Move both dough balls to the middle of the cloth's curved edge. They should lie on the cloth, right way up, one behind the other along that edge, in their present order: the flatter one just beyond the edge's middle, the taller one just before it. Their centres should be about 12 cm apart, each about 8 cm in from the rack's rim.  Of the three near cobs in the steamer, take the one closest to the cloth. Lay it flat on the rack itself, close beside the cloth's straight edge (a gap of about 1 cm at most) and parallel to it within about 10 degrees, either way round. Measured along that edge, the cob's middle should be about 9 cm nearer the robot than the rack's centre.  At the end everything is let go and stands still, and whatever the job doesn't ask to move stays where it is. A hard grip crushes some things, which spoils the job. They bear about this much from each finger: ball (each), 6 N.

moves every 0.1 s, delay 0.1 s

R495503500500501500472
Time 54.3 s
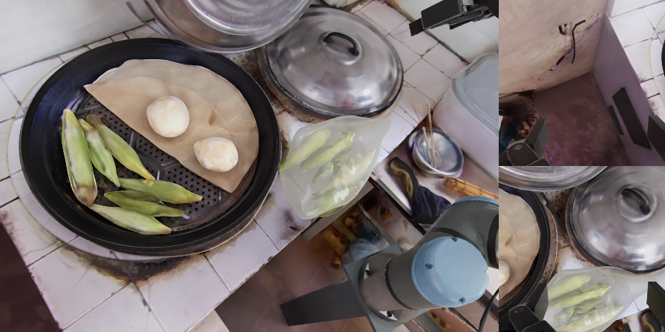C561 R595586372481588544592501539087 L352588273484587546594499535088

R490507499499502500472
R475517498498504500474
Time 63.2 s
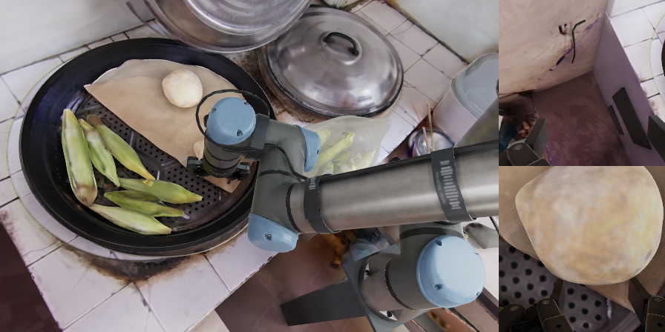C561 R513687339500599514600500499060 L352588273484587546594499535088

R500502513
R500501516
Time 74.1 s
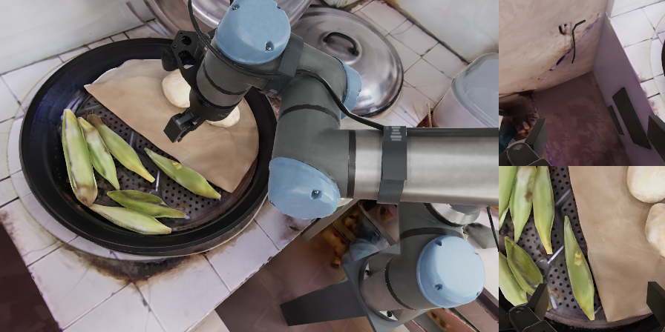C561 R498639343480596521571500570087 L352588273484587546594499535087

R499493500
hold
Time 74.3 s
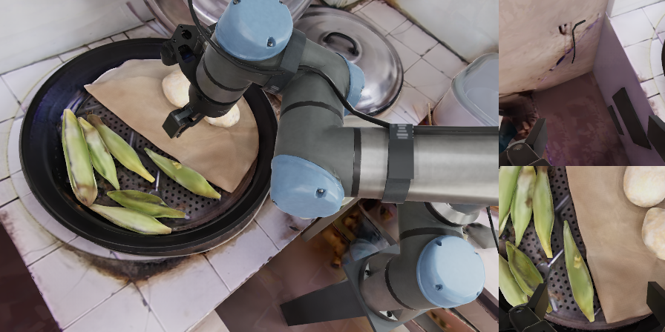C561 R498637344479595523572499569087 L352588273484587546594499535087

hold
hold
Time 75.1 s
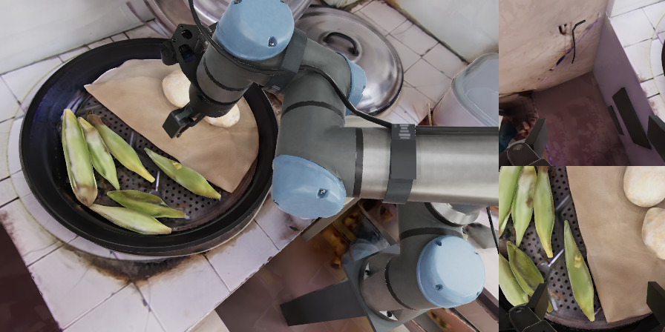C561 R498636344479595523572499569087 L352588273484587546594499535087

hold
hold
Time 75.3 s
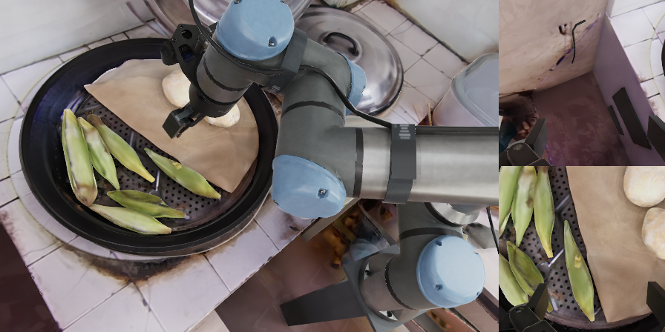C561 R498636344479595523572499569087 L352588273484587546594499535087

hold
hold
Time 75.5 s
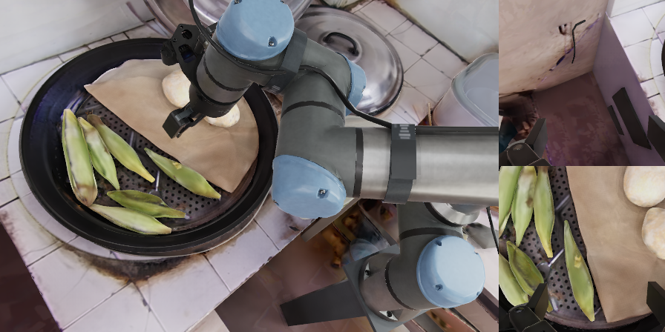C561 R498636344479595523572499569087 L352588273484587546594499535087

done
